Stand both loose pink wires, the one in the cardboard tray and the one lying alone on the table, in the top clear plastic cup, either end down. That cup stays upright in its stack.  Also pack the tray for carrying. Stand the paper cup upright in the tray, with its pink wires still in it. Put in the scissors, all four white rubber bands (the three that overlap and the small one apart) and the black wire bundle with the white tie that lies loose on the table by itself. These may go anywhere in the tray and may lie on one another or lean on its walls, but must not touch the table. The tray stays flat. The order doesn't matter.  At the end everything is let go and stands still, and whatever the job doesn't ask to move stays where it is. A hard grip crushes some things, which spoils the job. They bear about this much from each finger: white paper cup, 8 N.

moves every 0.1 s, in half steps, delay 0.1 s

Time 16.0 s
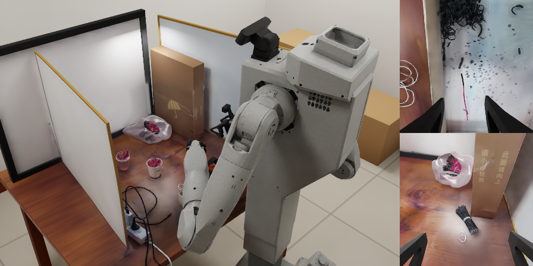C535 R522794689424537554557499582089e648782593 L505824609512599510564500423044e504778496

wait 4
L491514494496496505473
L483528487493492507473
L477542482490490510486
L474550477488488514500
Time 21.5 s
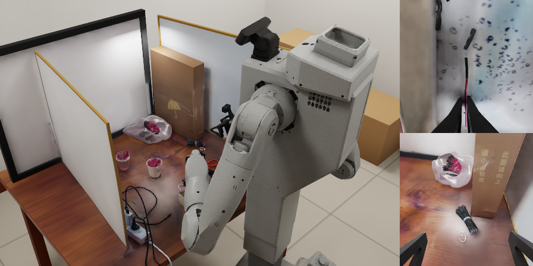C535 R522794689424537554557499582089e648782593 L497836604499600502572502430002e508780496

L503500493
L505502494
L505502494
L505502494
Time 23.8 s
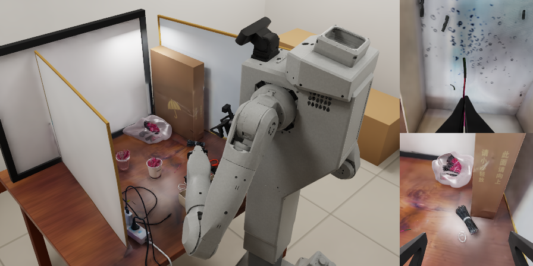C535 R522794689424537554557499582089e648782593 L500823598502600502573500432001e509778490

L438452537525464494500
L430468540528458494500
L450482541527462493500e574538528
L469490539526466488500e590544539
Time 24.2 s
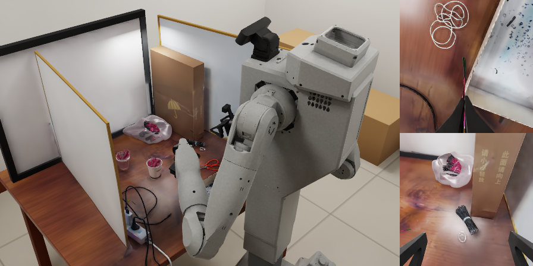C535 R522794689424537554557499582089e648782593 L483813605500598521588510455001e513780492

L463490544527466490500
L455486540527470490500
L449484535527472493500e580536566
L443480534528474494500e583534578
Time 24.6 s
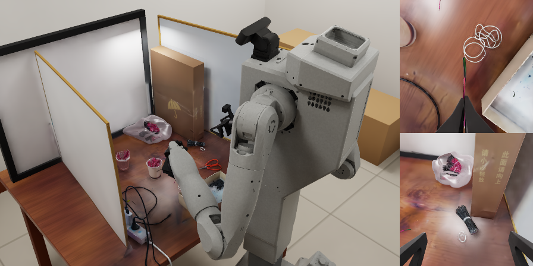C535 R522794689424537554557499582089e648782593 L475811612499593537596511474001e526786500

L445482540530474493500e582532589
L448482540531476492500e574526592
L445482537531478492500e561520591
L441478535533478494500
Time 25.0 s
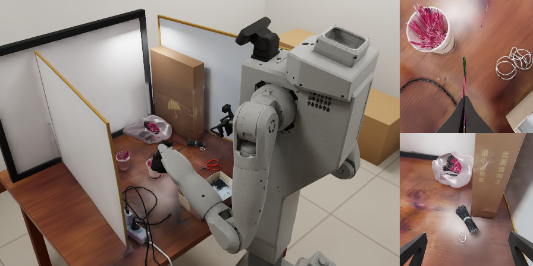C535 R522794689424537554557499582089e648782593 L462807617493585553599513492001e537791514

L443480534530480493500
L446482531526484496500
L443478531528484497500e516502573
L442476529528484497500e510500569
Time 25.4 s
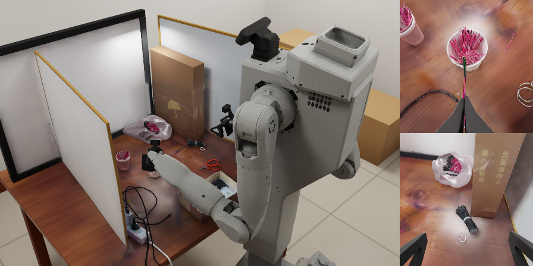C535 R522794689424537554557499582089e648782593 L448803622486571569599510510001e543792529

L445478530528484497500
L448478530527486500500
L446476527527486500500
L444478525527486500500e480498524
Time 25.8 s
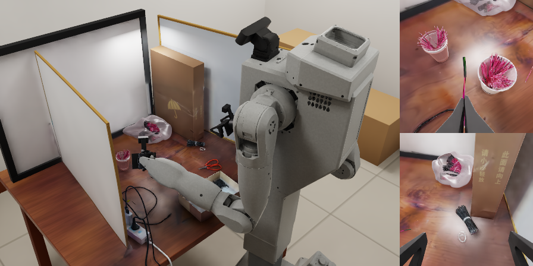C535 R522794689424537554557499582089e648782593 L436798626478557579597507522001e544792539

L443478527527486500500e473498514
L442482519524488502500
L435480512524484502500
L448480518523488501500e478496514
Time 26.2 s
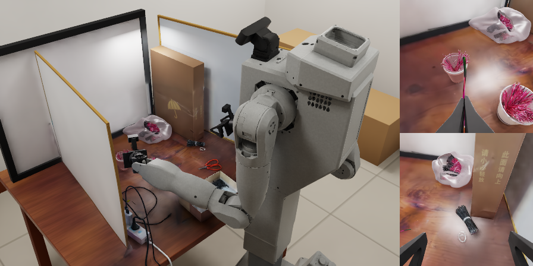C535 R522794689424537554557499582089e648782593 L422795628467542585594503535001e541791544

L469482529520492500500e478498496
L486494515508498501500
L485502489
L494502492
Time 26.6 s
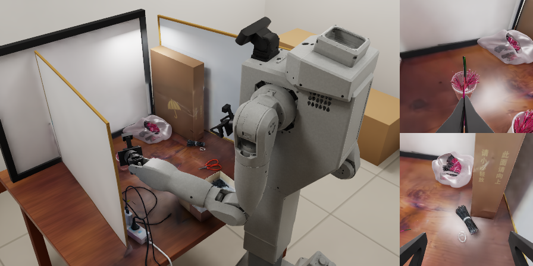C535 R522794689424537554557499582089e648782593 L420792634465533588593499537001e538791546

hold
hold
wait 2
L495500514504500502500
L492498526508500504500
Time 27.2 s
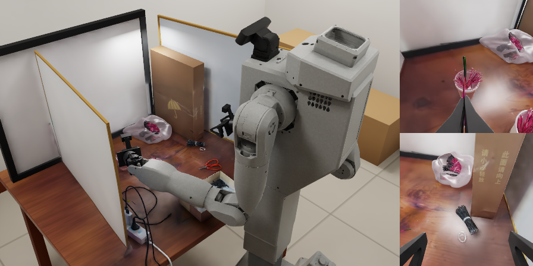C535 R522794689424537554557499582089e648782593 L419792633465533588593500538001e538791546

L487498544515500504500e480498502
L484492556519500506500e472496503
L485498558517502507500
L472498547517500507500
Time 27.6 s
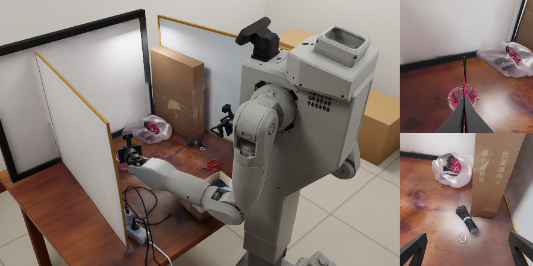C535 R522794689424537554557499582089e648782593 L418791643464522591593500537001e535790548

L475496550519500506500e467492516
L482494560519500506500e464492511
L490510554516502505500
L480528537514498505500
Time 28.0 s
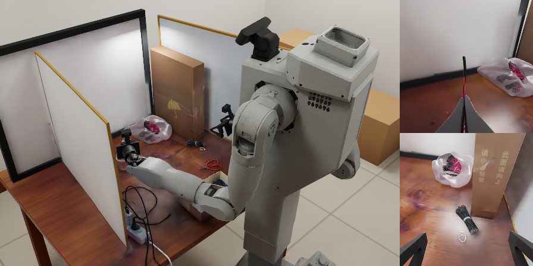C535 R522794689424537554557499582089e648782593 L414791654464508593593500536001e529789551

L483542517507498503500e473496497
L497548510e477500482
L502542503
L489538488
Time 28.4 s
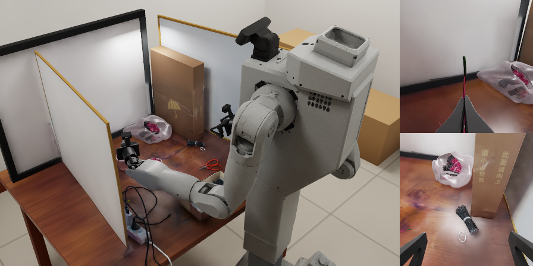C535 R522794689424537554557499582089e648782593 L412797659464502593593500536001e525788552

L494536492
L499534498e485500483
L499534498e483500480
L495536494
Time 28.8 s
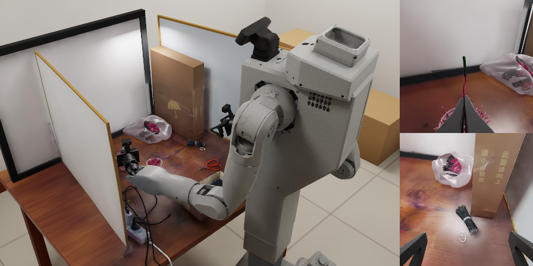C535 R522794689424537554557499582089e648782593 L413806659464503593593500536001e524788550

L490528490
L493518497
L496508501502500499514
L496500501502500499513
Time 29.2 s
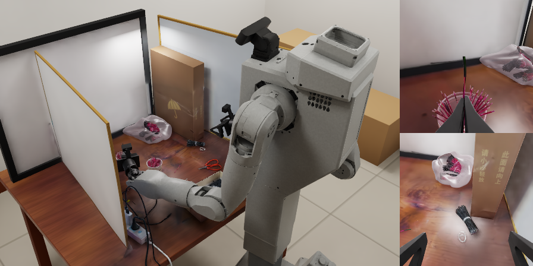C535 R522794689424537554557499582089e648782593 L412811657463504593593500537004e522788549

L498498501500500500508
hold
hold
hold
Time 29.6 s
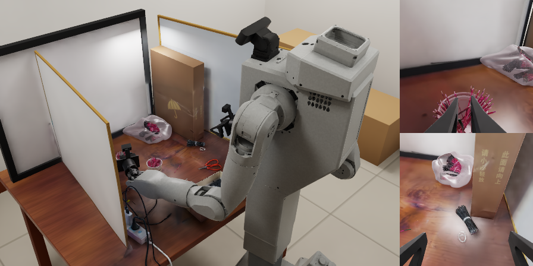C535 R522794689424537554557499582089e648782593 L412811657463503593593500537014e522788549

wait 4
R500472500507500510500 L511478485
R500446500513500518500 L522458469497504500500
R500414497519500526500 L561450475483524497500
R502400499521500532500 L594470479467538492500
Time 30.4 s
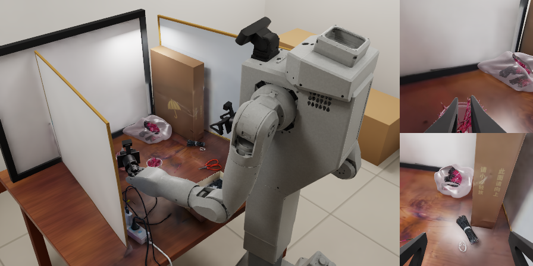C535 R521784689421524556557499582089e649781592 L417802655470507595595500531014e523789544

R502392499521500532500 L603482489462544495500
R502392499520500528500e506498505 L598482498463544500500
R502408499516500523500e505500511 L597494504461546501518
R500424500513500518500 L594488506464546504518
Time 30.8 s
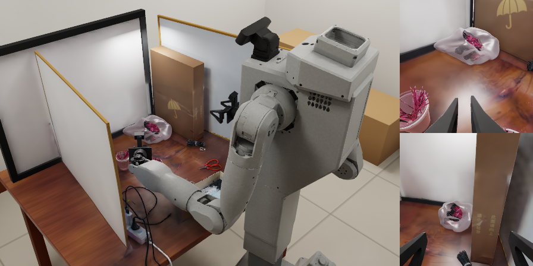C535 R521763689418499557557499582089e650781591 L441802655504535594600500496022e519789532

R500462500506500508500 L591494506465546510510
R501488502 L595504505467546512500e428474473
L601516506468548513500
L602524505469548515500
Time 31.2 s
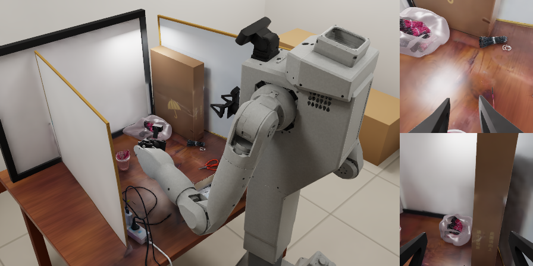C535 R522758688418495557557499582089e651781591 L461803657529554579594501466032e509786527

L602530508473548517500
L607532511476550518500
L610540512477550519500
L610542512481550521500
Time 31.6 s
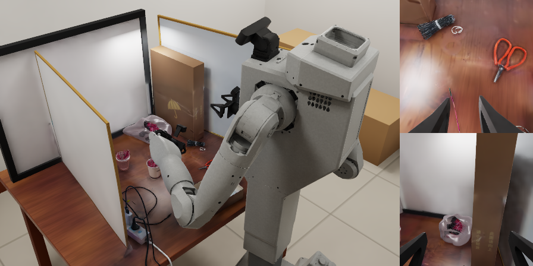C535 R522758689418495557557499582089e651781592 L488812659546574548572500430032e499781530

L608546513484550522500
L611550514484550522500
L598538520490542517500
L580524521495534514500
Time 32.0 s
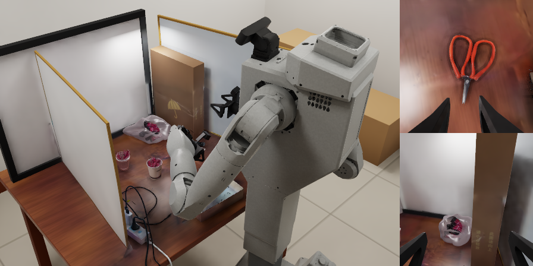C535 R522758689418495557557499582089e651781592 L511824659546586521543499410032e495779538

Re506500508 L538510515499516508500
Re506500508 L509500509
L494498502
L494500499
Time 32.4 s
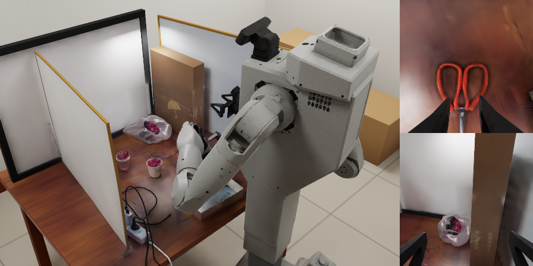C535 R522758689418495557558498582089e651781593 L516825661545588518536500407032e496779543

hold
hold
L507516503
L515530507
L523542511
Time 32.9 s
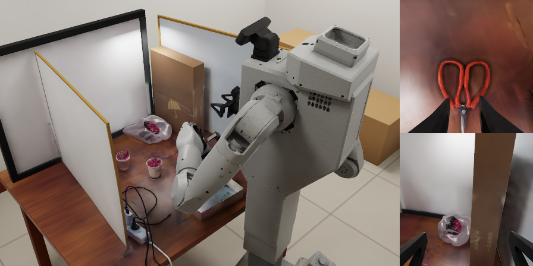C535 R522758689418495557558498582089e651781593 L515826661544588518537501407032e497779543

L529546513499502498500
L530536511
L520522508
L508514504
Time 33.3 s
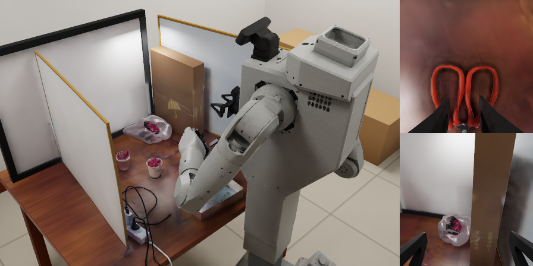C535 R522758689418495557558499582089e651781593 L519835663544588517537500407032e499781545

L505510504
L504506502500502500494
L505500504500502500494
L506498505500500500488
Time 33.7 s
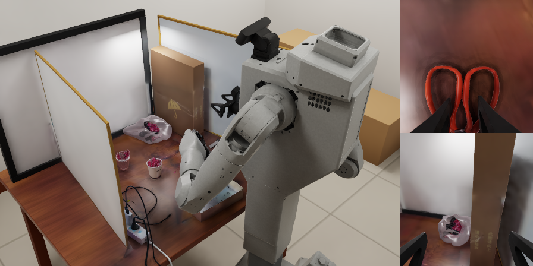C535 R522758689418495557558499582089e651781593 L518836662544588517537500407027e500781545

L508498504502500499488
L507498503502500499488
L507498503499500498490
L504498502500500500491
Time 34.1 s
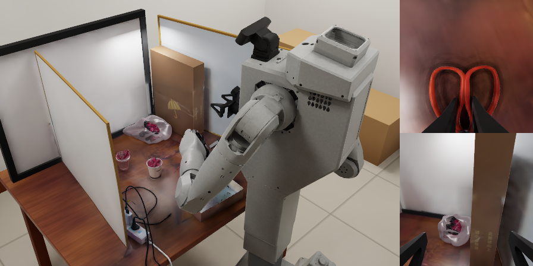C535 R522758689418495557558499582089e651781593 L518836662544588517537500407016e500781545

L505498504502500499494
L501500502500500500504
L500480500
L501460502
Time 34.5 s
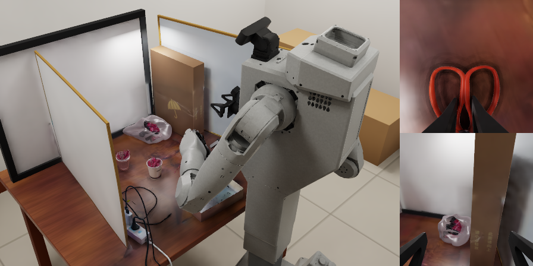C535 R522758689418495557558499582089e651781593 L519836663544588517537500407016e500781545

L500450500
L496446501
L491466501
L490488500
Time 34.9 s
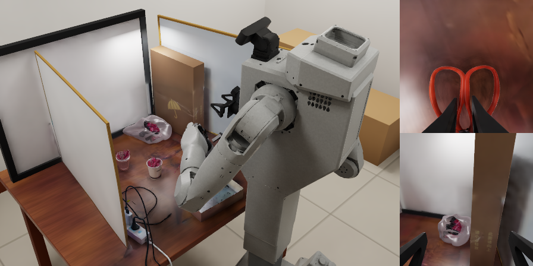C535 R522758689418495557558499582089e651781593 L521825664545588518535501406016e499780546

L494504495
L493506493
L494504495
L495504496
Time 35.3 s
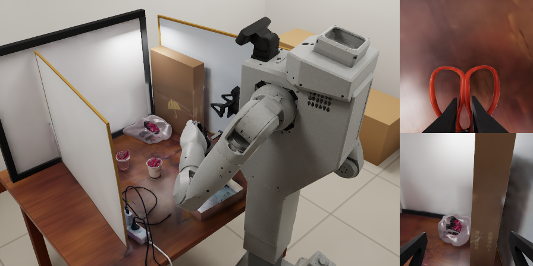C535 R522758689418495557558499582089e651781593 L520825664544588518536501407016e498780546

hold
hold
hold
L500480480500506500500
L499462461498512501500
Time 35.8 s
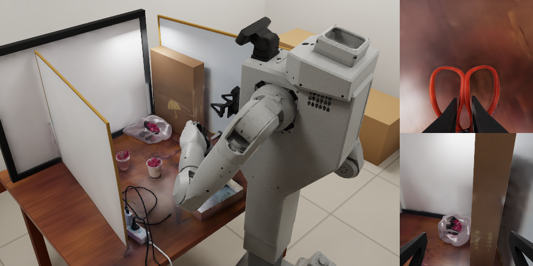C535 R522758689418495557558499582089e651781593 L520825663544588516535500406016e496779544

L497456418499526506500
L496462385499536508500
L496472365495542511500e420454410
L495482363497544512500e417444412
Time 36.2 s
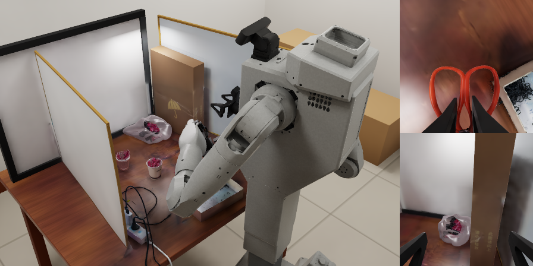C535 R522758689418495557558499582089e651781593 L522818642544590505513499401016e489775533

L499492362500550517500e425442413
L506500362503556518500e442446413
L517522367505556516500
L519534380506552515500
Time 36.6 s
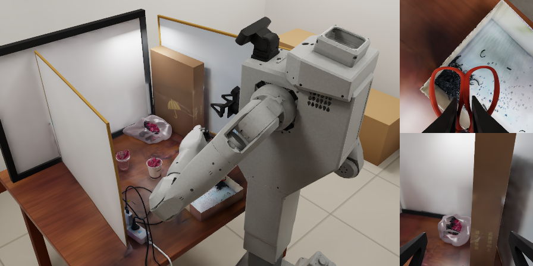C535 R522758689418495557558499582089e651781593 L523818620533594493480500402016e478767519

L517558421504534509500
L511574457502516503500e495492479
L501560487e493494500
L496532501
